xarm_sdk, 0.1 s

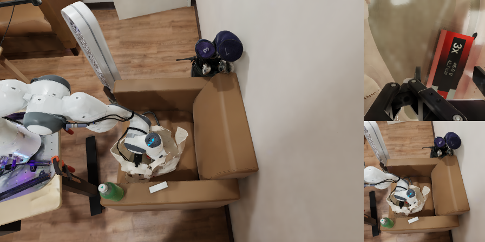R 592 -161 -133, -8 11 -99, 33 94 8, 70. Camera 646 -557 1054, 13 44 -89, 96 -28 0
arm.set_servo_cartesian([591.9, -161.1, -133.3, 175.6, -6.3, 161.2])
arm.set_gripper_position(679)

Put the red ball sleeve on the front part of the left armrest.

arm.set_servo_cartesian([600.7, -164.6, -150.1, 176.6, -4.6, 159.7])
arm.set_gripper_position(677)
